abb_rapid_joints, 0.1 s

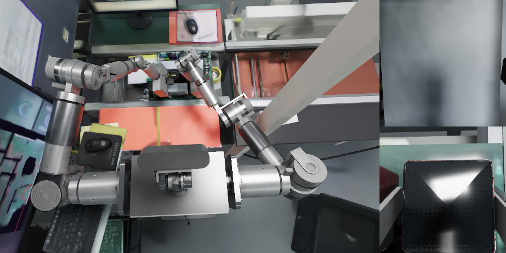R joints 161 -113 -109 -32 -16 114 112, 533 -142 130, 3 -45 -89, -100 0 -4, 55. L joints 166 -104 -93 -64 -33 -39 -79, 529 61 160, 2 -33 -94, -100 0 -2, 80. Camera -28 -38 1248, 29 0 -96, -4 -100 -1
T_ROB_R: MoveAbsJ [160.6,-113.0,-109.1,-32.2,-15.6,114.3,112.0], vmax, fine, tool0;
T_ROB_R: g_MoveTo 55.4;
T_ROB_L: MoveAbsJ [165.7,-104.1,-92.6,-63.8,-32.6,-38.6,-78.5], vmax, fine, tool0;
T_ROB_L: g_MoveTo 80.0;

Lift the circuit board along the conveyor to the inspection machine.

T_ROB_R: MoveAbsJ [159.8,-113.1,-108.9,-32.1,-15.5,113.9,112.4], vmax, fine, tool0;
T_ROB_R: g_MoveTo 54.5;
